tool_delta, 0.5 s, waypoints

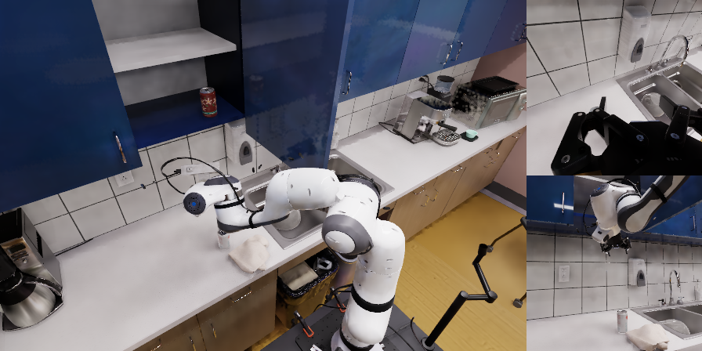R -201 787 934, 0 50 86, 99 -10 6, 87. Camera 1200, 0 62 78, 100 0 0

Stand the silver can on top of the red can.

R293472573479523515500
